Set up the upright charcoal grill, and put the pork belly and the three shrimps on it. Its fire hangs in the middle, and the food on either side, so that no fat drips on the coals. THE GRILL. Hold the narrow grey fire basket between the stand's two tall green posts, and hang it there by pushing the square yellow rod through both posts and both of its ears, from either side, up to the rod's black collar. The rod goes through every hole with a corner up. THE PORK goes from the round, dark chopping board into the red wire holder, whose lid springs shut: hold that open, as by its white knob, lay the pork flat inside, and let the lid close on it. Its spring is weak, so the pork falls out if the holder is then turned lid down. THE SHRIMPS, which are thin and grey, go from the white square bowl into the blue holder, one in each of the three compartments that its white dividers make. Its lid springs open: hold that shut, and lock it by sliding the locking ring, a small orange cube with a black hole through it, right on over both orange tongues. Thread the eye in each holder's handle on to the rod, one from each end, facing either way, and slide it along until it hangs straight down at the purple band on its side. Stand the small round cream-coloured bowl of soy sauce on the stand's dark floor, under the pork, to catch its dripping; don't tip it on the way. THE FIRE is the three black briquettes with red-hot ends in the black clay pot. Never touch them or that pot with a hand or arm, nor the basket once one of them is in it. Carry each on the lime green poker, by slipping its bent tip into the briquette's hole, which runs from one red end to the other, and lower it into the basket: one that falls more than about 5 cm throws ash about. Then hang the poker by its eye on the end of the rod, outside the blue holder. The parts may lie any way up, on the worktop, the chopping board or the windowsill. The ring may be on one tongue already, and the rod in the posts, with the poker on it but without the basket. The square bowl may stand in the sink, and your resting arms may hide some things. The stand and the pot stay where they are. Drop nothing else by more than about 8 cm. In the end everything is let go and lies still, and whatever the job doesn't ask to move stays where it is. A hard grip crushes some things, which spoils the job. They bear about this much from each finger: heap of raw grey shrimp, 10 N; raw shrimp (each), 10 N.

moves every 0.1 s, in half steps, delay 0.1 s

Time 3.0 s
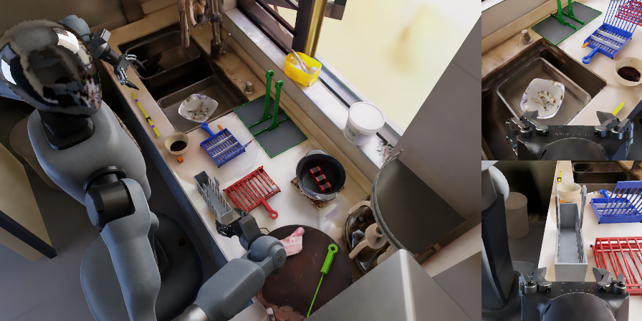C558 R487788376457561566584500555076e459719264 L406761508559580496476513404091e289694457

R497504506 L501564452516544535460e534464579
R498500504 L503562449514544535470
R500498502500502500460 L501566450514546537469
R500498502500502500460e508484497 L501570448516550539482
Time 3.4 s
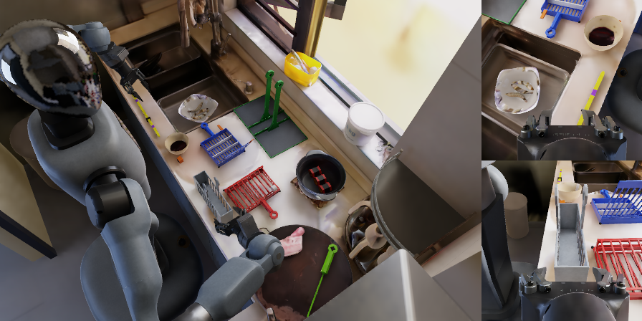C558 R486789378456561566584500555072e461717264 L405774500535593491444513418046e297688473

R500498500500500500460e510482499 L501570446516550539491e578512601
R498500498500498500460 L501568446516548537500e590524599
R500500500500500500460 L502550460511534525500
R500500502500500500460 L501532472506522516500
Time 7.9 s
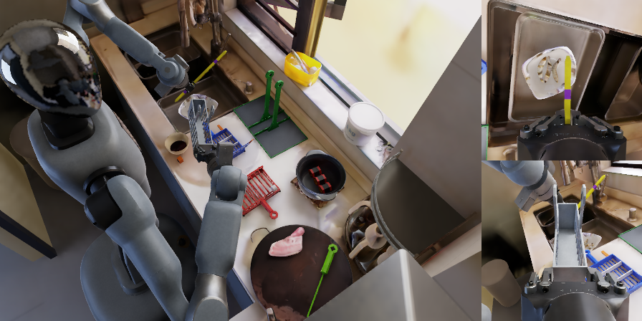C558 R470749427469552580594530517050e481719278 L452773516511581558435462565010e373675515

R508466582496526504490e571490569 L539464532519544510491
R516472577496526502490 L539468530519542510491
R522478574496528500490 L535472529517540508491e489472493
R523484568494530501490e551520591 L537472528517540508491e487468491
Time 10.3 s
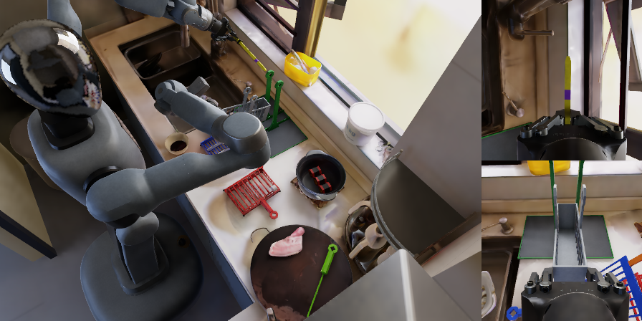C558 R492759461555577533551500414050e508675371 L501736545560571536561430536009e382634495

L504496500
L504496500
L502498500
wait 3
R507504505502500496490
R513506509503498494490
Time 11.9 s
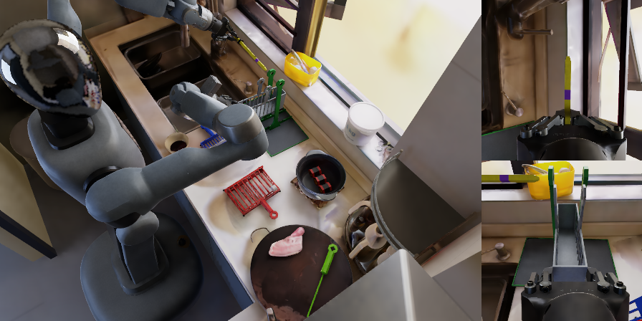C558 R509759472564566539552500414050e505670375 L502736545561571536561430536009e383634495

R547500525505500491490 L509498485502498500491
R538502520503500494490 L510496483
R523504512 L506500481
R515502507500502498490 L505502487
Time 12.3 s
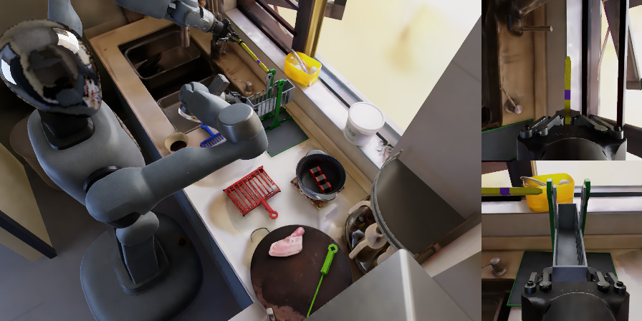C558 R517759476567562541552501414050e505671375 L503736542561570537560429536009e384634494

R508502503 L503500494
R504502500
hold
hold
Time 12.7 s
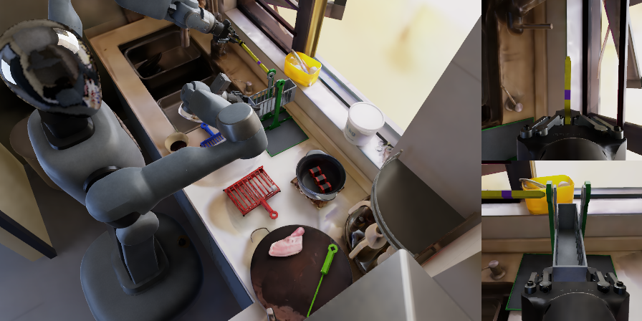C558 R519759477568561541551501414050e505671376 L504736541561570537561429536010e384634494

hold
L504500502
L511502505500504500491
R504502504500502498490 L515502511
R509502509 L516502515500506498491
R509500511502504498490 L513500509
R509498511 L507500509
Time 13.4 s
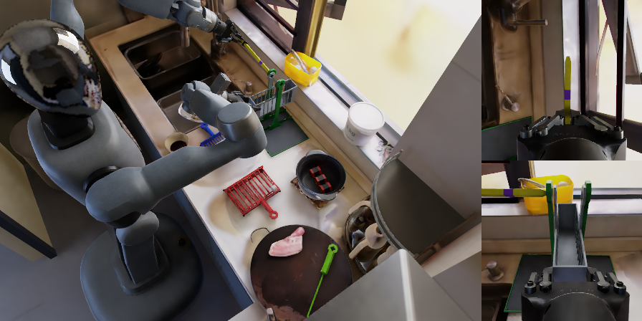C558 R520759478569560540550500413050e505672377 L506736543562570535561429534010e386635495

R505500508 L505500506
R502500504
hold
hold
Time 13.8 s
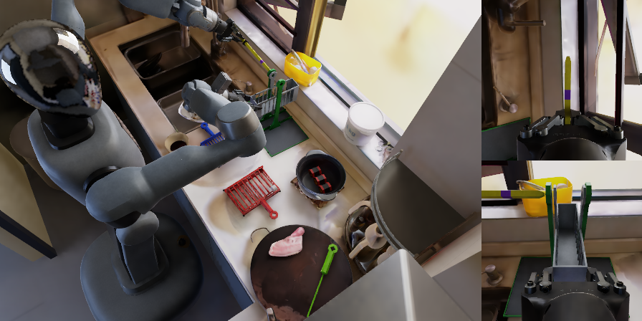C558 R520759479570560539549500413050e504672378 L507736544563570534561428534010e386635495

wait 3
R500498502 L500500498500502500491
R500496502 L502500498498502502491
L502500496
L506498495
L505500491
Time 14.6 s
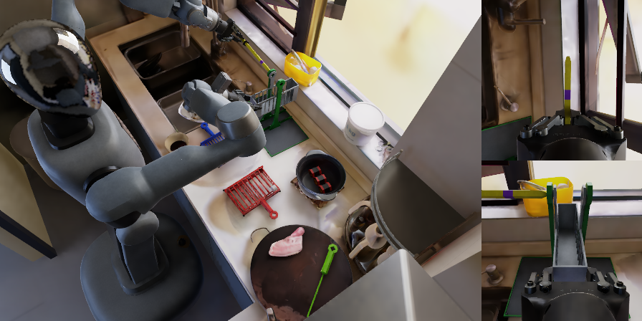C558 R520759479570560540549500413050e504672378 L508736543562571533562429534010e387635495

L505502489
L503502492
L503502492
L503502492
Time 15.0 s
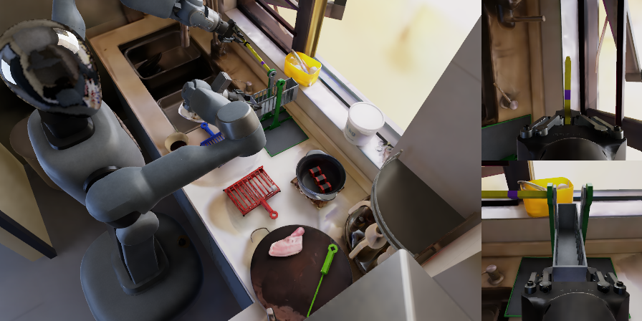C558 R520759479570560540549500413050e504672378 L508736542562571533562429534010e387635495

L505500489
L505502489
Re502510500 L503502492
Re502512500 L503502492
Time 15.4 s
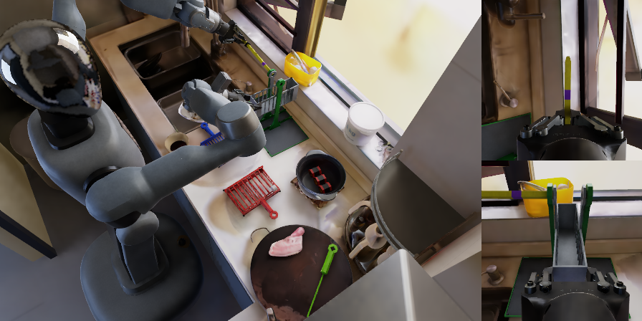C558 R520758479570560540550500413050e504672378 L509736540562571534562429534010e388635494

R500504498 L503500492
L505500489
L505500489
L503502494
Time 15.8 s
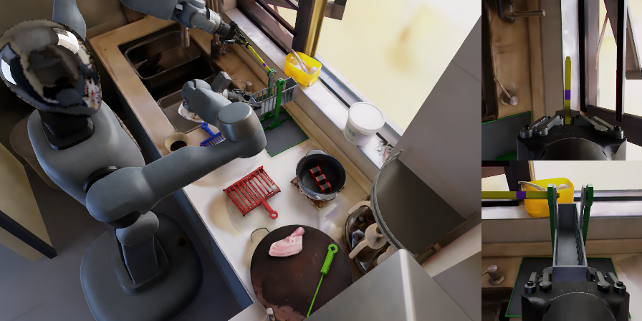C558 R520758479570560540550500413050e504673378 L510736539562571534562429534010e389635494

L503502492
L503500492
L505500489
L505500489
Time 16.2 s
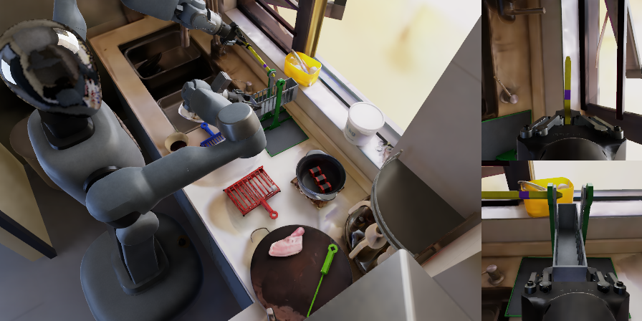C558 R520759479570560540549500413050e505673378 L511736538562571534562429534010e389634494

L505500491
L505500491
L505500491
L505500489
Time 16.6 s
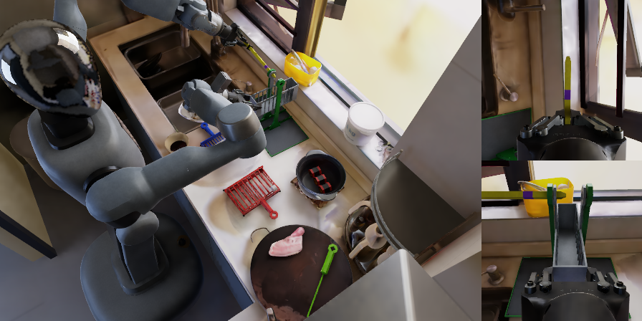C558 R520759479570560540549500413050e505673378 L511736536562571533562429534010e390634493

L505500489
L503500492
L503500494
L505500491
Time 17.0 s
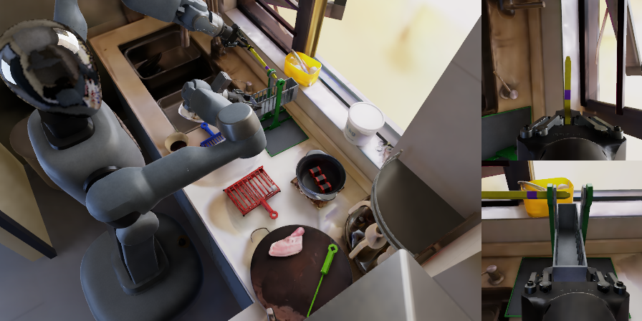C558 R520759479570560540549500413050e505673378 L512736535562571534562429534010e391634493

L505500489
L505500489
L503500494
L505500491
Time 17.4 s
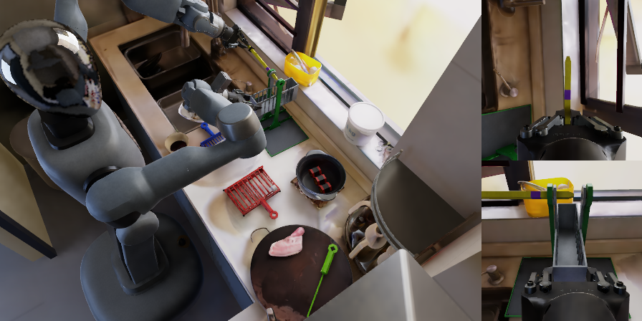C558 R520759479570560540549500413050e505673378 L513736534562571533562429534010e391634493

L505500491
L505500489
L505500489
L503500492
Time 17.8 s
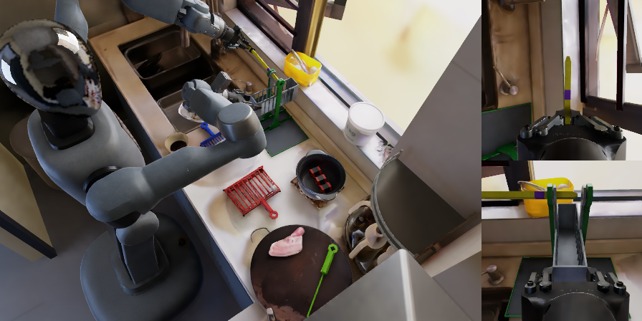C558 R520759479570560540549500413050e505673378 L514736532562571534562429534009e392634492

L503500494
L503502492
L505500489
L507500489
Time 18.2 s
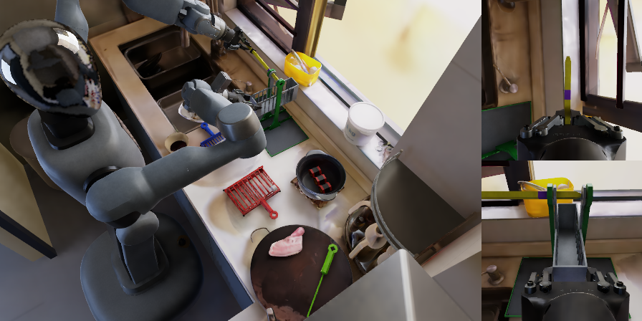C558 R520759479570560540549500413050e505673378 L514736531562571534562429534009e392634492

L503500494
L503500494
L503500494
L505500489
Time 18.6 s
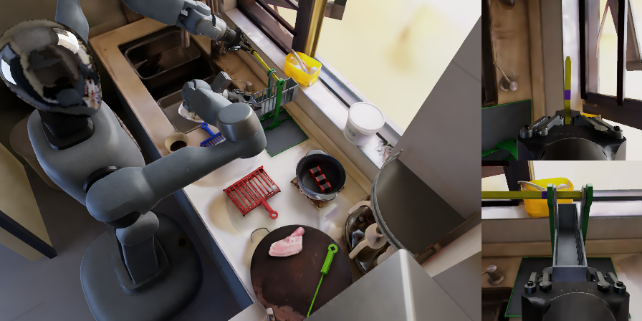C558 R520759479570560540549500413050e505673378 L515736530562571533562429534009e393633492

L505500489
L505500491
L505500491
L505500491
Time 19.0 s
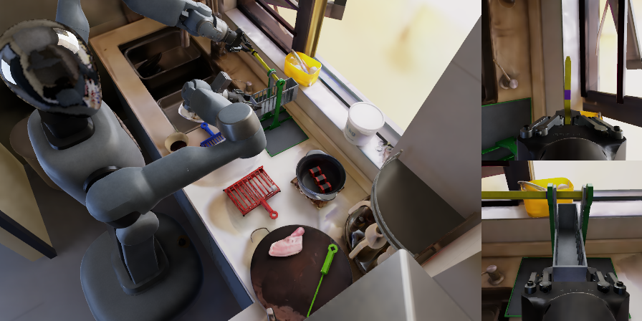C558 R520759479570560540549500413050e505673378 L516736528562571534562429534009e394633491

L505500491
L505500489
L503500492
L505500491
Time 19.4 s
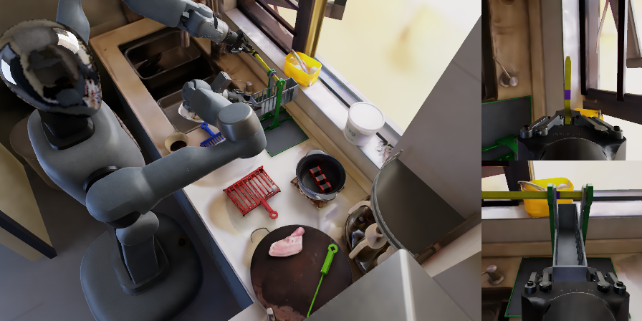C558 R520759479570560540549500413050e505673378 L517736527562571534562429534010e395633491

L505500491
L505500489
L505500489
L505500491
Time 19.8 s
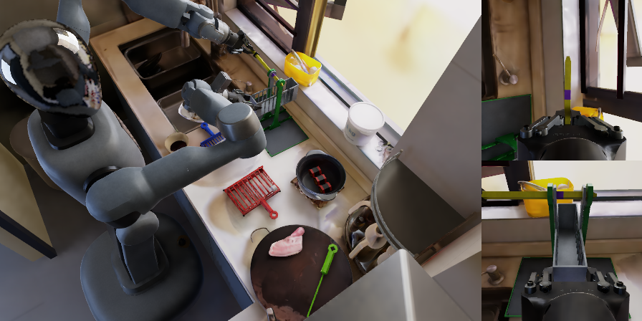C558 R520759479570560540549500413050e505673378 L517736525562571534562429534010e395633491

L502500496
hold
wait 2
L505498487500500500514
L508496477500498500506
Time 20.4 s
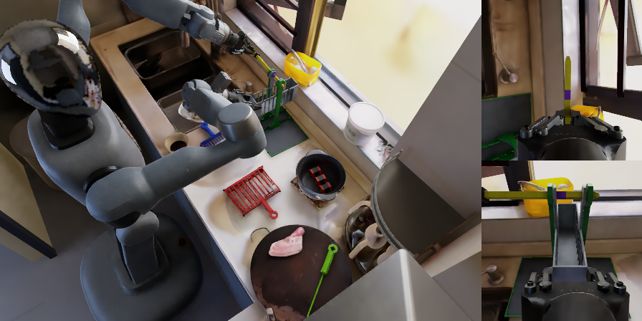C558 R520759479570560540549500413050e505673378 L518736525562571534562429534010e396633490

L514494464500498500505
L516496458
L523498453
L525502451
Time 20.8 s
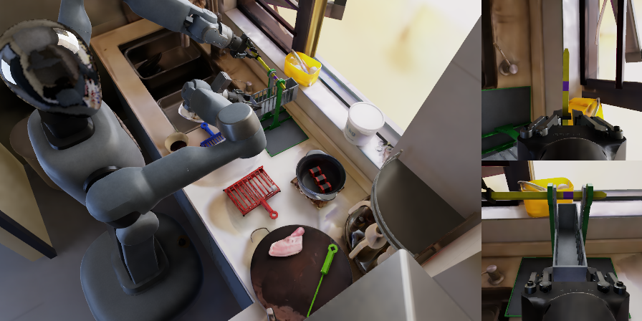C558 R520759479570560540549500413050e505673378 L521735518562571535561429535016e399632488

L527502449
L527502449
L527502449
L525502451
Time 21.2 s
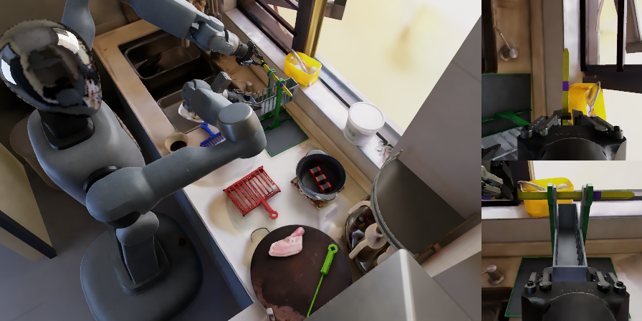C558 R520759479570560540549500413050e505673378 L526735508562571534562429535016e404632485

L524502457
L521502466e526496477
L514502478e520494482
L509500487
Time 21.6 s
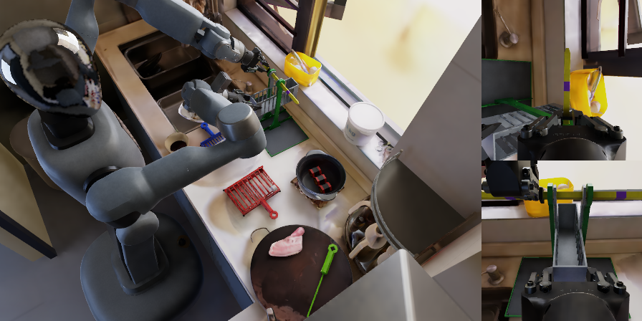C558 R520759479570560540549500413050e505673378 L531735500562571534562429535016e409631482

L504500498
hold
hold
hold
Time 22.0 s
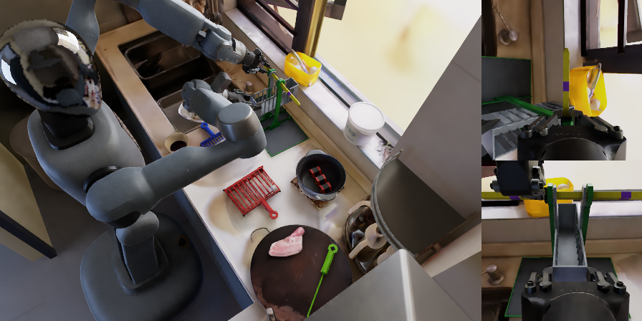C558 R520759479570560540549500413050e505673378 L531735499562571534562429535016e410631480

R500500500500502500522
R500500500500502500522
R500500500500500500520
R500500500500500500508
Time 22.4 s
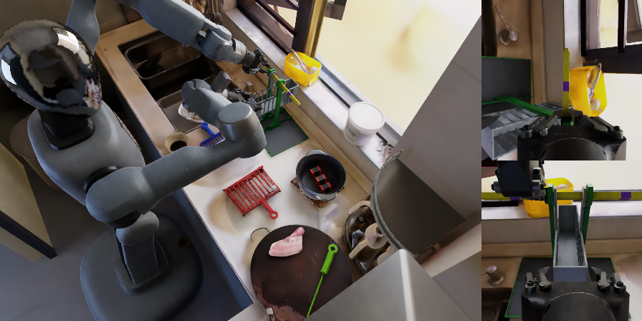C558 R520758479570560539549500413067e504673378 L531735499562571534562429535016e410631480

hold
hold
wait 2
R489492493 L484488502500500500506
R479484488 L470476501500500500506
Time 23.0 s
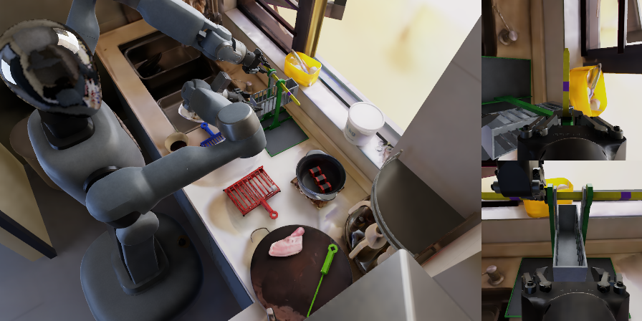C558 R520758479570560539549500413071e505673378 L531735499562571534562429535017e409631481

R462464478502498504500 L435492489494502501508
R452452467503498506500 L405520473486504499505
R475456454515488527500 L381550460478506500500
R501470448525478548500 L376562448476508500500e407502537
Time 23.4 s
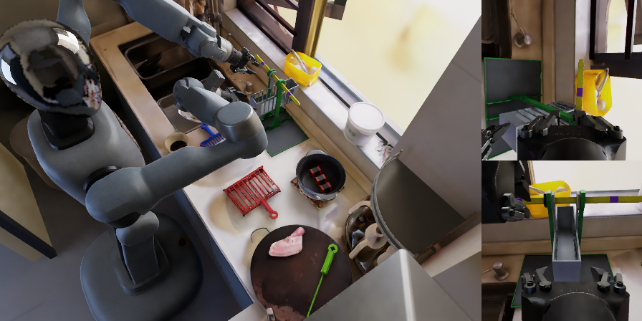C558 R513752474565563542551505414071e506670370 L518735496563572528561431539024e397629485

R532474435528478556474 L372566443472510503500e405508534
R518478442530476555474 L371564441470510503500
R524478439530478555468 L372562443468510503500
R526478441530478557482e475568334 L371560437466512505500
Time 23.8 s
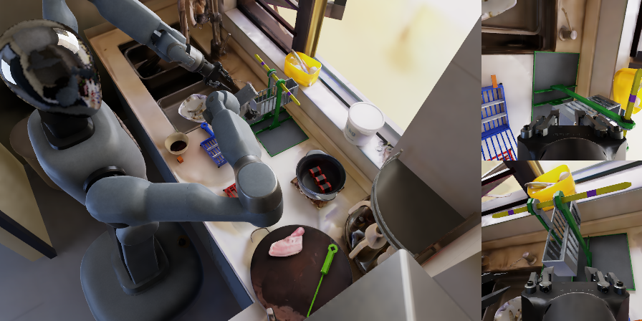C558 R516747463529571565556542429048e513675330 L493747486564576510564440547025e377632493

R531482451523484546490e474562386 L373556436465514508500
R532488461518490534500 L375552436463514508500
R514492482510494517500 L377554440462514506500
R513498493 L380556442462514506500
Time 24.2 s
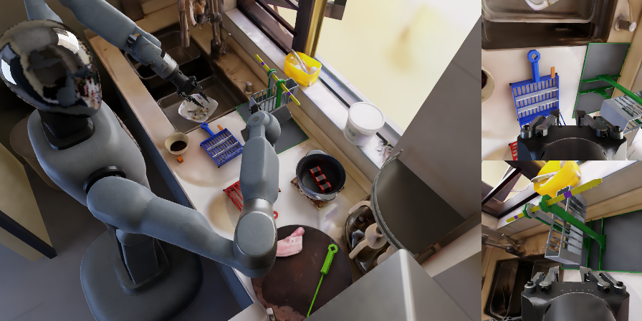C558 R520744455501564577548567443034e509685308 L468759473560578483572456554025e356640498

L382564446464512506500
L385568451468512505500
L387574453470512505500
Re500514498 L393576458472512505500
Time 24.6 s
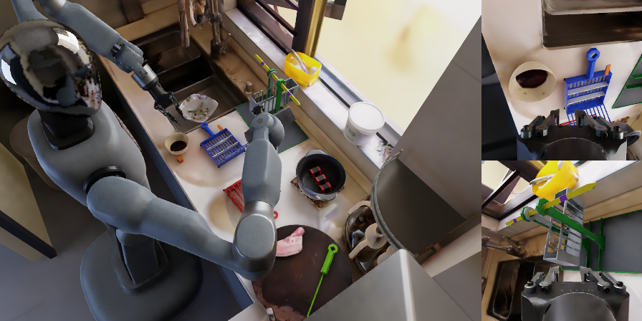C558 R521743454500564577547568444034e508685307 L444772462555573459579472554025e343649500

Re500516498 L410568467476508504500
L423558474480506504500
L450538485486504503500
L469526491492502503500
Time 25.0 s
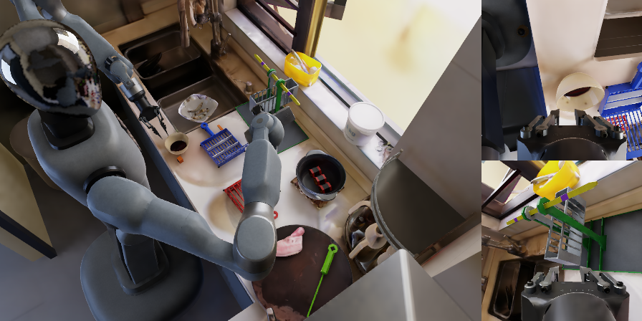C558 R520743455500564577547568444034e508687307 L427784455550567444583482553025e341657503

L488512497
L494504497
hold
Le492506499
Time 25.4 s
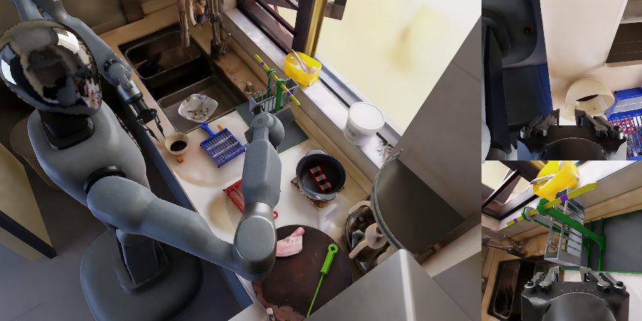C558 R521743455500564577547568444034e508687307 L424786455549566443583484553025e340659504

Le492506499
hold
hold
hold
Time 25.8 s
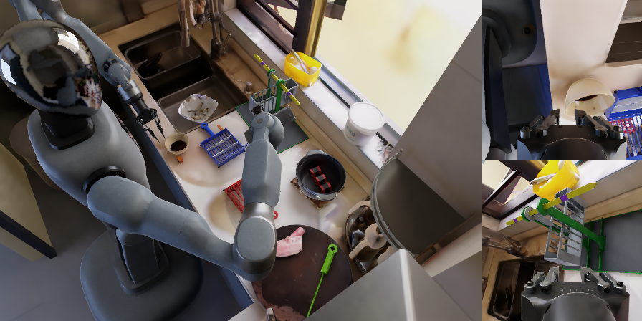C558 R521743455500564577547568444034e508687307 L424786455549566443583484553025e339660504

L507512491
L514522482
L521528474
L525532471
L520524478
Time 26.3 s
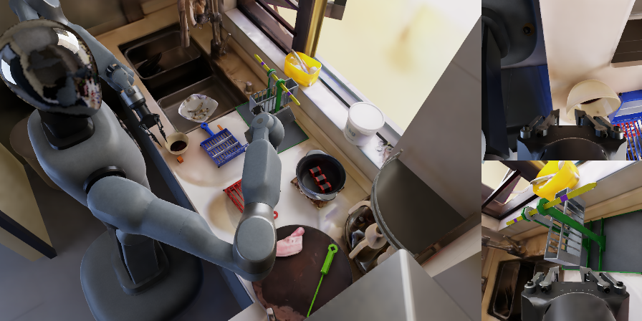C558 R521743454500564577547568444034e508687307 L427791450549566443584484552025e336669505

L515514486
L508508495
L504502500
L502500504500502500475
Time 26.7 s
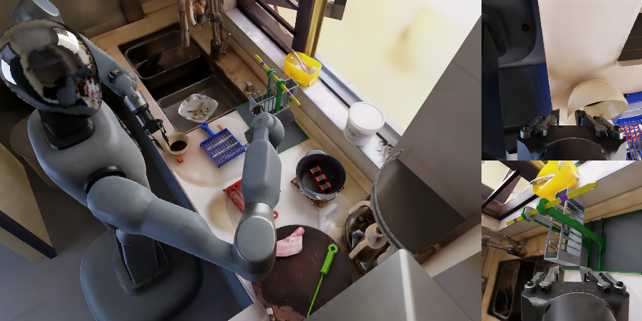C558 R521743454500564577547568444034e508687307 L429794448549566442584484553025e332678505

L502500504500502500475
L502500504500500500483
L500502502500500500494
L500502502500500500494
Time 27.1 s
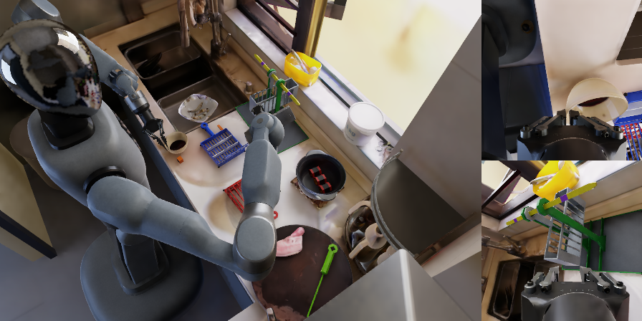C558 R521743454500564577547568444034e508687307 L430793448548565442584484552006e332678505

L500502502500500500494
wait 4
L498486502
L498472502
L520460514500494500494
L537458526500488500494
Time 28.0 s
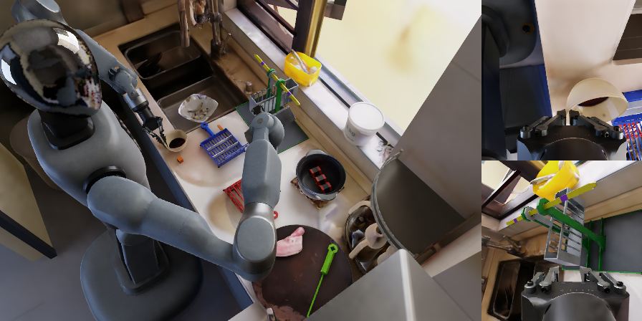C558 R521743454500564577547568444034e508687307 L430791449548566443583485553006e334674505

L555468551500482500494
L569474561500480500494
L573480569502480500494e498522504
L575480565502480500494e499530506
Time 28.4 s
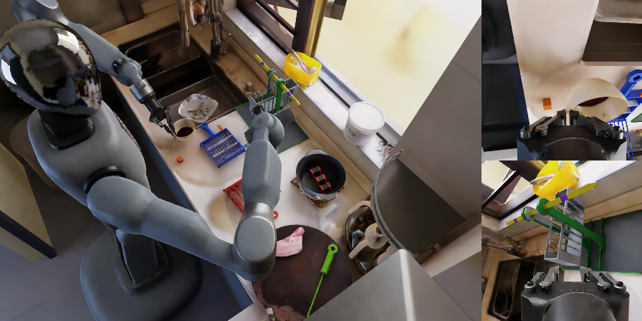C558 R521743454500564577547568444034e508687307 L440786460554567450576486563006e334672505

L576484559502484502494
L580484556500486500494
L584484554500488500494
L583492550502492502494
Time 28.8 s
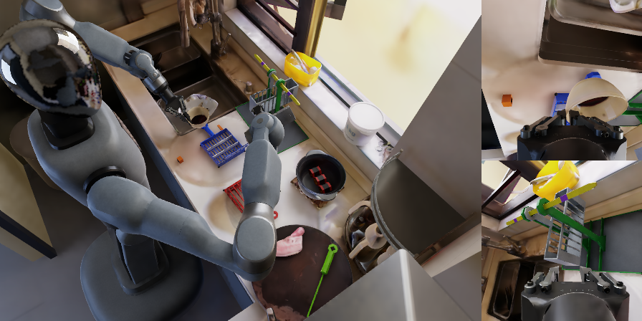C558 R521743454500564577547568444034e508687307 L456783472559568457568487572006e339677508

L589492543502494502494
L589494545
L591492543502496500494
L591494545502494502495
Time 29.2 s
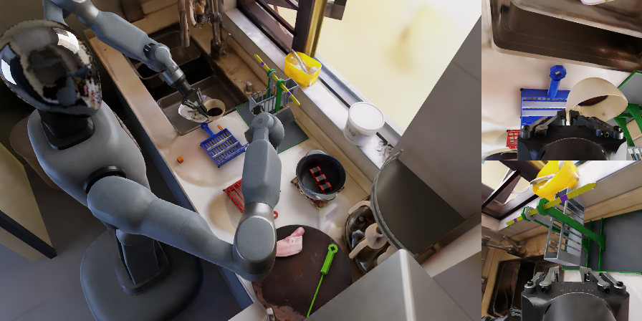C558 R521743454500564577547568444034e508687307 L473782481559570460565487575006e360669512

L594496539502494502495
L594498539502494500495
L594500535502494500495
L596502533500494500495
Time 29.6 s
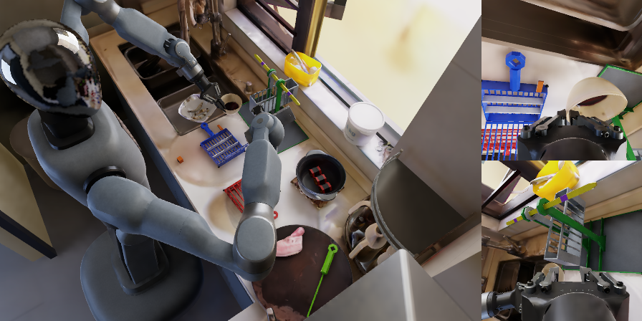C558 R521743454500564577547568444034e508687307 L491782489560572464562488578006e378668513

L599502528500494502495
L600504530502492502495
L599504528502492500495
L595506527502492500495
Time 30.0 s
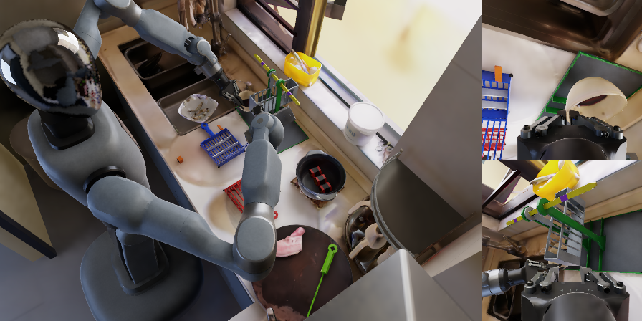C558 R521743454500564577547568444034e508687307 L510784494560573467558489580006e395670510

L570514521
L550518515
L523526508
L510526501
